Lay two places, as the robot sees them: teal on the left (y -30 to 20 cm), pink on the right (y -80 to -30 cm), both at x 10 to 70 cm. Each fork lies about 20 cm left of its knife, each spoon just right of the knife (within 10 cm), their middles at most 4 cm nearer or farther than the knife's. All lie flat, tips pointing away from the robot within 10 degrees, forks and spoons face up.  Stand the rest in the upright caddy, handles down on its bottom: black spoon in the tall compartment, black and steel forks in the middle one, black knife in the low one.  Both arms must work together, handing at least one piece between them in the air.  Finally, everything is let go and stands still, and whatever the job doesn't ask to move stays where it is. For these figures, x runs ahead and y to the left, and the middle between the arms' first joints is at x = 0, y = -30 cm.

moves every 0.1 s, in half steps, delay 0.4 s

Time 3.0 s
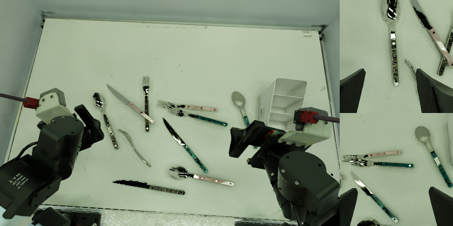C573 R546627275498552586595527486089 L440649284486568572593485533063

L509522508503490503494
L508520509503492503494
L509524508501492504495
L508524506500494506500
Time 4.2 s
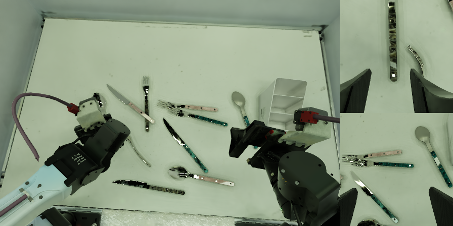C573 R546627275498552586595527486089 L448669281476576560593499538049

L497494508505496503500
L497494508505496503500
L497494508505496503500
L497494508505498503500
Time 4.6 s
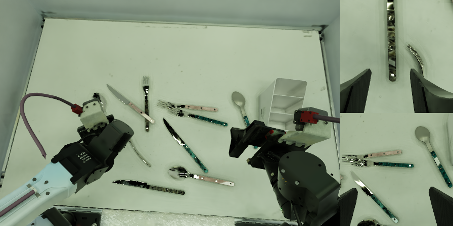C573 R546627275498552586595527486089 L449671281475577559593500538049

L498494507
L500494506
L501496504
hold
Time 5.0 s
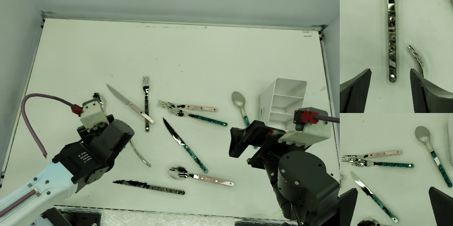C573 R546627275498552586595527486089 L448671281474576560592501539049

hold
hold
L503516500499500498484
L503532500499500498484
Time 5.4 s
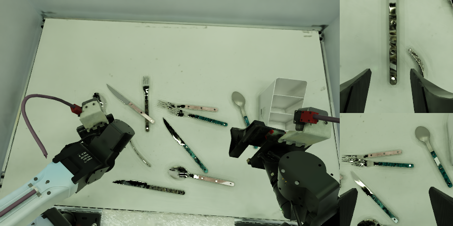C573 R546627275498552586595527486089 L448670282473575561592501539049

L503548500499500498480
L499558496497500500491
L498546494498500501494
L500536497
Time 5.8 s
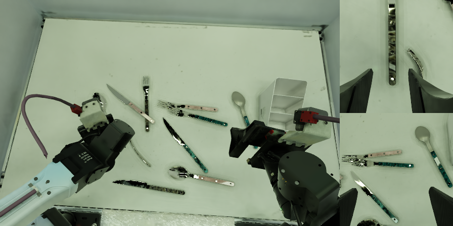C573 R546627275498552586595527486089 L448670282473574561592500539039

L502530499
L497532497
L495532494
L495530494
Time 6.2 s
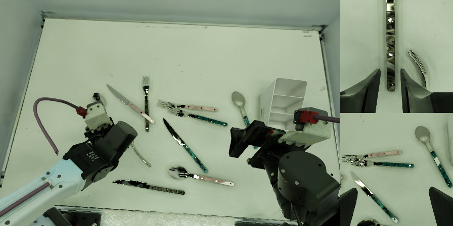C573 R546627275498552586595527486089 L448677282473575561592501539025

L495526494
L495526494
L493526492
L493522492
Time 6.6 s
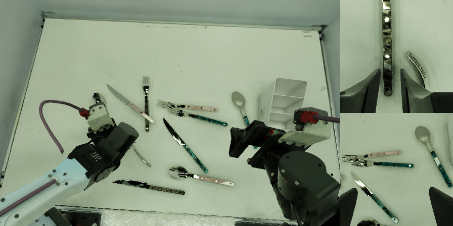C573 R546627275498552586595527486089 L449680283474574561592500539025

L492516491
L492512491
L492510491
L492510491
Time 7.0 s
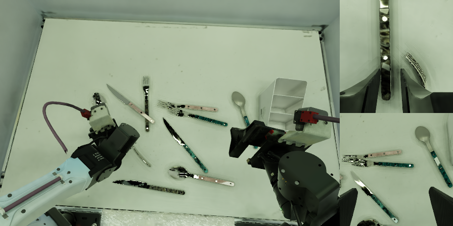C573 R546627275498552586595527486089 L449683283474574562592500539025

L491510489
L492510491
L495506494
hold
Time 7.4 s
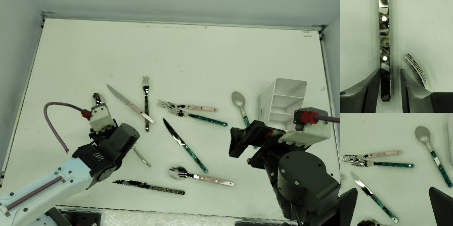C573 R546627275498552586595527486089 L449683283474574562592500539025

hold
hold
L500500500499500498476
L500500500499500498476
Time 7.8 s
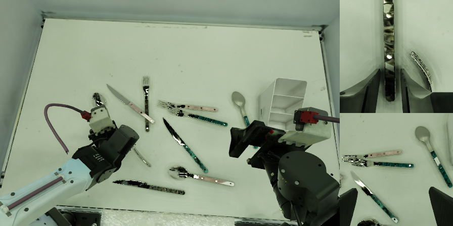C573 R546627275498552586595527486089 L448684282473575561592501539025

L500500500499500498485
L502500499499502498489
L502500499499502498489
L502500499499502498489
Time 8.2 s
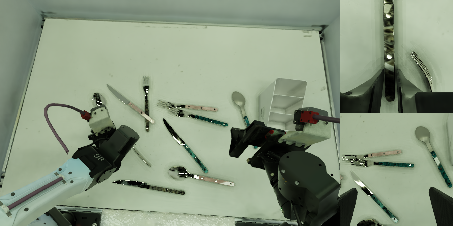C573 R546627275498552586595527486089 L448684282473575561592501539014

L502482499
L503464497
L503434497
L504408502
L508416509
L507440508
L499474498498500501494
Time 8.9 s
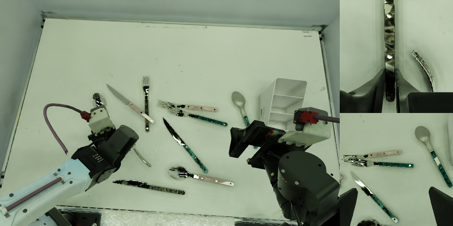C573 R546627275498552586595527486089 L448684281473575560592502539012

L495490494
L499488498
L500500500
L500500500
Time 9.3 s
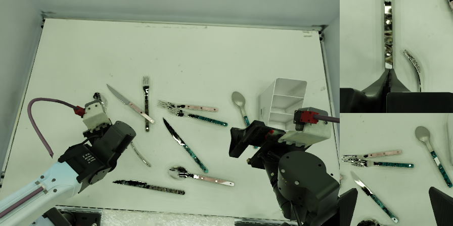C573 R546627275498552586595527486089 L449674282475574562592498539000

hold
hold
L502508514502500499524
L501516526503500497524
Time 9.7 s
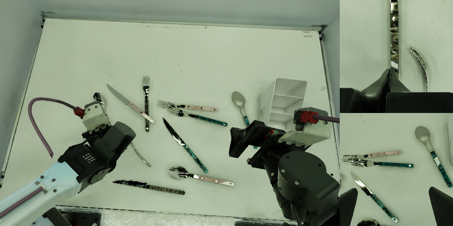C573 R546627275498552586595527486089 L448674281474575560592501539000

L504530526503500497521
L503540521
L503536513
L500536506
L498532504
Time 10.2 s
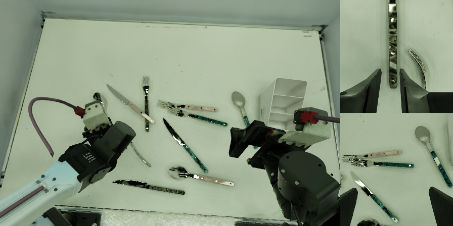C573 R546627275498552586595527486089 L448675282474575561592501539024

L498532504
L497534500
L498532501
L497530500
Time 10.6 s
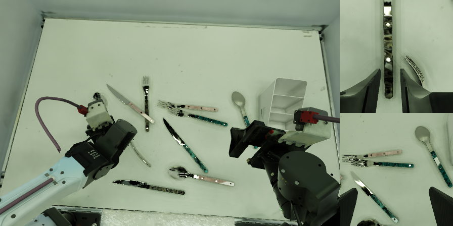C573 R546627275498552586595527486089 L449679284474574561592500539024

L497528500
L497528500
L496524498
L496520498
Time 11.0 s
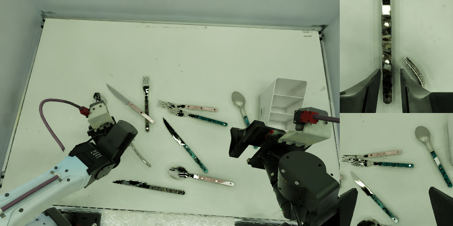C573 R546627275498552586595527486089 L449682285474574562592500539024

L496514498
L495514497
L495514497
L495512497
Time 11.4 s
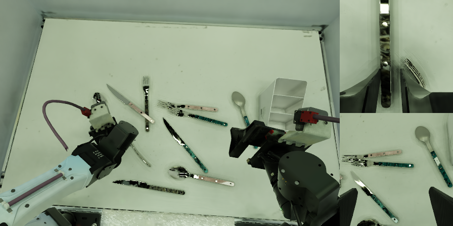C573 R546627275498552586595527486089 L449684285474574562592499539024

L496508498
L499504498
L499504498
L499504496
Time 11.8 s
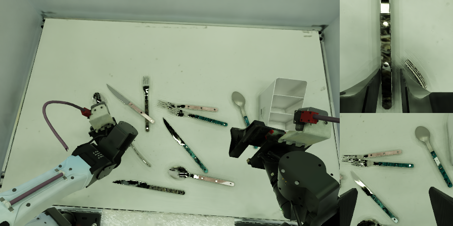C573 R546627275498552586595527486089 L449685285474574562592499539024

L499504496
L497504497
L497504497
L497504497
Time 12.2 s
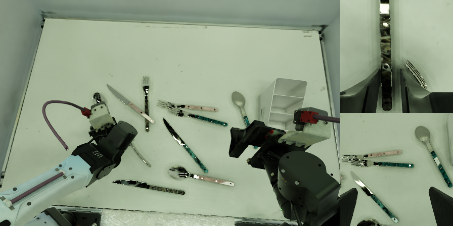C573 R546627275498552586595527486089 L449685285475574562592499539024

L497504497
L499504496
L497504497
L498506494
L495508491497500503500
L495508491
L495508491
L495508491
L495508491
L495508491
L495508491497500503476
L495508491497500503476
L498508491496500501485
L496508490494502502489
L496508490494502502489
L496508490494502502489
L496490490
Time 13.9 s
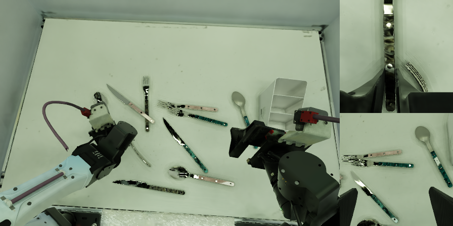C573 R546627275498552586595527486089 L448685285474574563592499539012

L496472490
L496442490
L498412491
L504414499
L510424515507500496490
L510446518510498496490
L509458516509498498490
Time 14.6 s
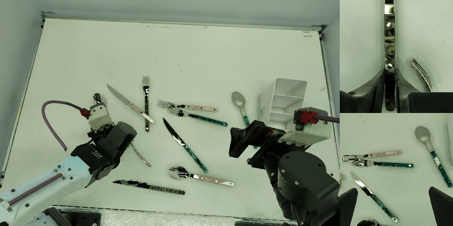C573 R546627275498552586595527486089 L447684283473576560592502539012

L512458519510498496490
L515456524513498494490
L515458524513500494490
L512466519512500495490
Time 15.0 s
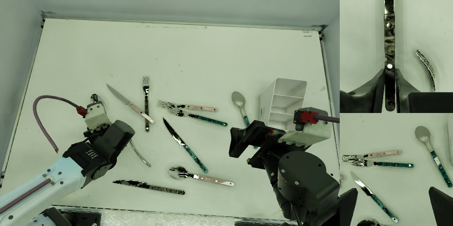C573 R546627275498552586595527486089 L446680281472577557592505538012

L505480512509500498490
L500492506
L496500501
L496502501
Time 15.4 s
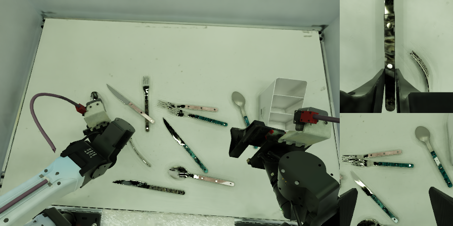C573 R546627275498552586595527486089 L448676283474577559592502538012

L496502501
hold
hold
hold
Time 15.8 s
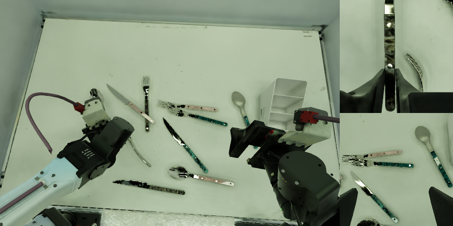C573 R546627275498552586595527486089 L448674284474575561592500539012

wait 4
L500504497
L500504497
L499504496
L497504497
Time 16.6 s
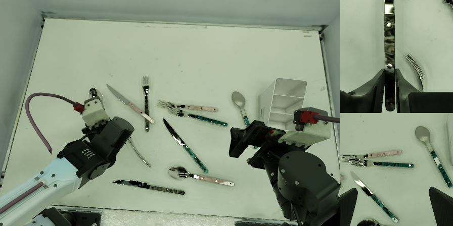C573 R546627275498552586595527486089 L448674284474575561592500539012

L508498503498506486490
L519488510498512470490
R486508512498494513500 L534482515496520456490
R471518525494488527500 L544474520498524446490
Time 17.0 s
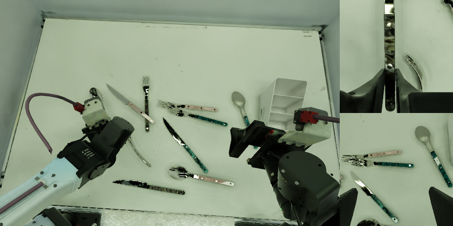C573 R546627275498552586595527486089 L448674284474575561592500539012

R456526538495482539493 L555476521497528442490
R446526548494478548493 L561480515495532440490
R433526551495474552491 L567478516495534440490
R427518551499472557500 L570472516498536438490
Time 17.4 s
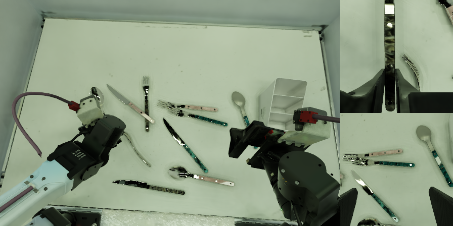C573 R546627275496552585595529487089 L448672286484577562592490537012

R424510550501472558494 L571466517500536436490
R424506550502472560500 L571462517501536435490
R426496552505472560494 L571458517503536434490
R429496552505472560500 L573458516503538434490
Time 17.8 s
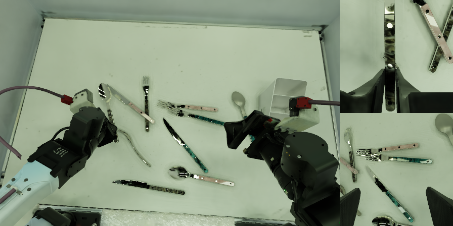C573 R542634280481556581589545489081 L452670288508579560590469530012

R432496549505472560493 L571460514503538434490
R432494549505472560500 L570460513503538434490
R433492548507472560493 L570456513503538431490
R435490547507472560500 L569450511503538431490
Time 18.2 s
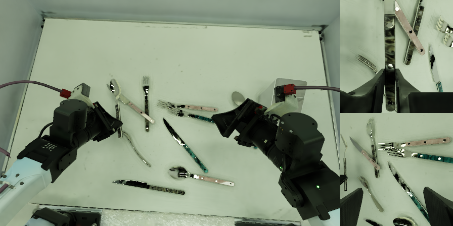C573 R534640287461554574576565493074 L458667292533574559581446522012

R436488546507474560494 L567446513505538429490
R440484544507474560500 L565440510505538429490
R442482543509474559494 L562436510506538428490
R445480543509474559500 L558434508506538428490
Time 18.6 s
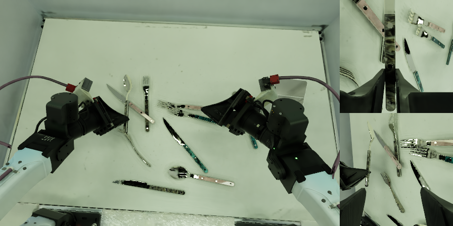C573 R525646294441545567557582495067 L463665295556563553567428515012

R446474542512474559493 L555432505509538428490
R446464545513474560500 L551430503510538430490
R439450549518476554493 L548428497510538430490
R433442545520480547500 L543430491511538434490
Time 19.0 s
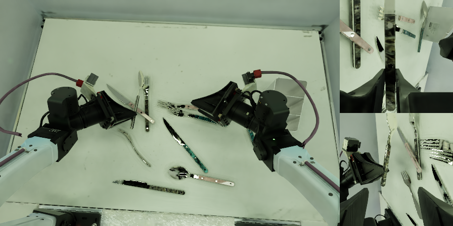C573 R517652301426532559535593494060 L470663298576546546546412511012

R446440529520484535500 L532434485513532448490
R448442516520488523500 L538434477516528464490
R455452513516490515500 L543434476520524477490
R461462516515494508500 L548444473518522484490
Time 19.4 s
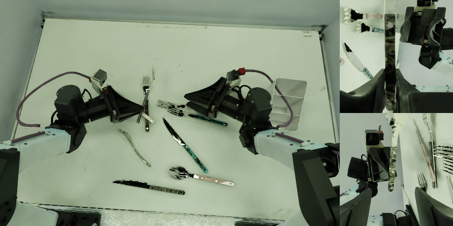C573 R510658308416515552512599490053 L477660301589522539520403511012

R462472517512496505500 L545460476514518488490
R471484512508498503500 L533470487511514491490
R475486514508500503495 L524476494510510494490
R479488516507500502495 L522482494509508495490
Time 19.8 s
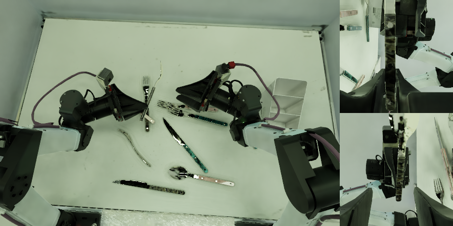C573 R503653311413504549501600494051 L481656301594507534504400508012

R480488517507502502500 L522484494507508496490
R479486516507500502500 L525484492507508496490
R478488514505500503500 L526486490507510496490
R482490513 L519486491507508496490
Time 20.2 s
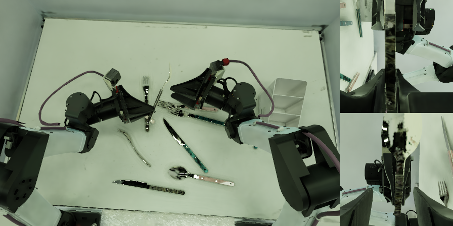C573 R500652312412502547500600496048 L486653298595504531502400506012

R487494509 L513484494507508496490
R489492509 L507484496507508496490
R492490509 L506484498507508496490
R492490509 L506484495507510496490
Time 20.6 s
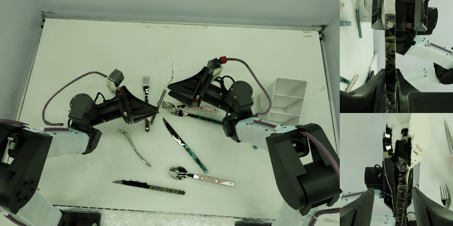C573 R498651313412501547500600497047 L489653297595504531502400506012

R491490508 L506484495507510496490
R492490507 L506486495507510496490
R494494502 L506486495507508496490
R497494503 L505492496506508498490
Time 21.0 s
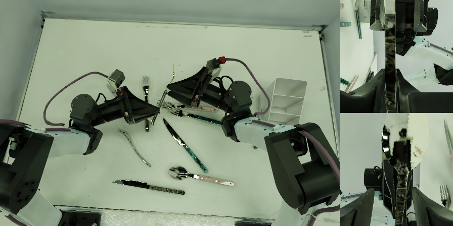C573 R497652313412501547500600497047 L489653297595504532502400506012

L503500495
L502504496
L502506499
hold
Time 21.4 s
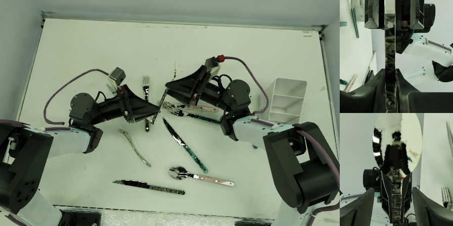C573 R496651314412500547499600498047 L490651297596501529500400503012

hold
hold
hold
hold
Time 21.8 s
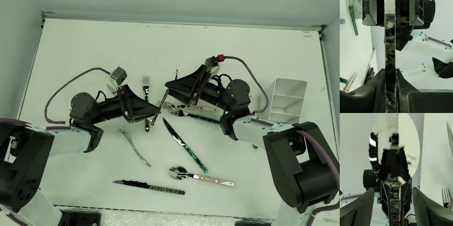C573 R496651314412500547499600498047 L490651297596501527500400502012

R502500499502500499460
R502500499500500500460
R502500499500500500466
R500496497500500500489 L498506501
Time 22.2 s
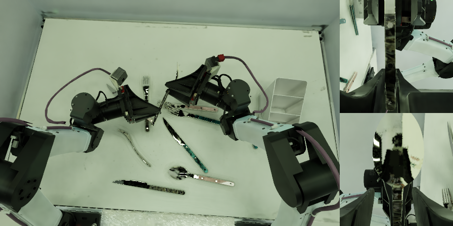C573 R496650314412500547499600499047 L490651297596501527500400502012

R500496497500500500489 L498506501
R500496497500500500489 L498506501
R500496497 L498506501496498501519
L498506501496498501519
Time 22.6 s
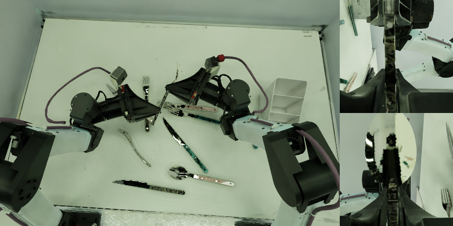C573 R496651315412500547499600499012 L490650297596500527500400501012

L498506501496498501518
L497504500
hold
hold
hold
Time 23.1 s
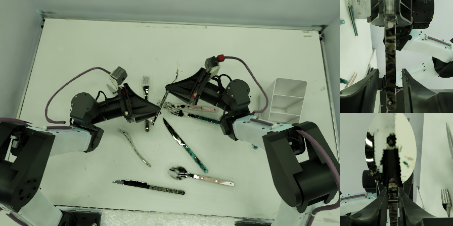C573 R496651315412500547499600499012 L490651297596500527500400501029

R526496488 L478504487
R554494479 L458506476498500501500
R576486481508508488490 L465510469495494518500
R591470492517516477490 L475504471495490531500
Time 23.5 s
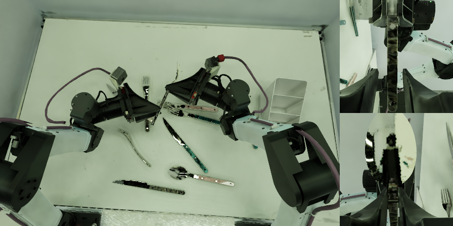C573 R496651315412500547499600499012 L490651297596501527500400502030

R593458503525520465490 L503496473497488542500
R588462506527522458490 L516508476494486548500
R586482507522524452490 L526544472484484554500
R590508509513528448490 L526564475476480558500
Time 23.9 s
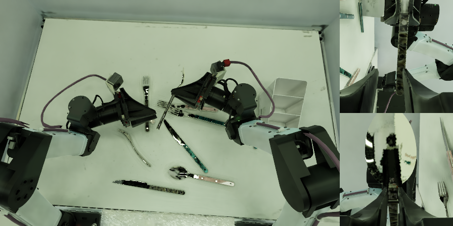C573 R503651312413503549502600497012 L486655295595507530504400509030

R594522510508530448490 L522556483478478560505
R597522510508530448490 L520538490484476557505
R597520510509530447490 L519526491488476556505
R597516508509530447490 L516526491488476556500
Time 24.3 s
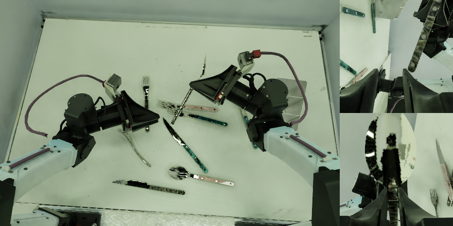C573 R515638312420506560518597514012 L489653290590525534523403511030

R597512508510530448490 L515528490488476556500
R599506509510530448490 L513526491488476556500
R598502512513530448490 L512524489488474556500
R600498513513530448490 L512528489485472556500
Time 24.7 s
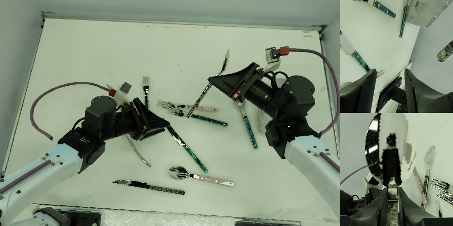C573 R528635314433516572541590518012 L495659286577552537546414523035

R601490515515528447490 L509536486482472558500
R601482515516528449490 L505540485481470560500
R602474516519530449490 L501538483482470558505
R602466519520530447490 L500536482482470558505
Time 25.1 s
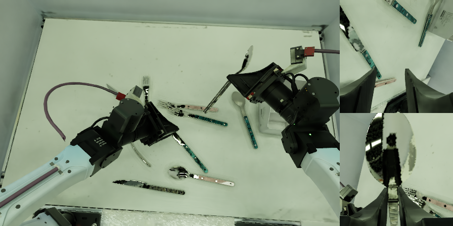C573 R541633314448523583562577518012 L500661283559571540564430530036

R602460519522530449490 L498534480483470560505
R604458521522530449490 L499532477483472560500
R605456519522530449490 L494530476483472560500
R605452519523530448490 L489528472485472561500
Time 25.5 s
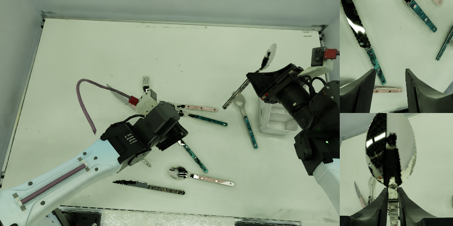C573 R554631315466525590579560513012 L506665280535586538576450541038

R602448519523530448490 L483526472485472561500
R597444519526528451490 L478524472486476557500
R581446519524522458490 L468518472487480549500
R571448517522520465490 L457508479490486538500
